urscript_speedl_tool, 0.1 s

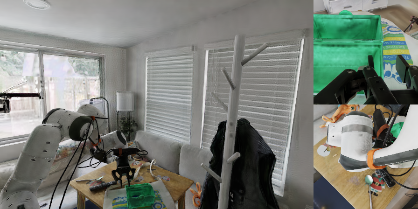R -155 556 854, 25 44 -86, -96 -2 -29, 36. Camera 618, 0 13 99, 100 -3 0

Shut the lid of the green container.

speedl(in_tool([-0.026, -0.003, 0.009, -0.01, 0.08, 0.01]), a=5)
rq_move(151)
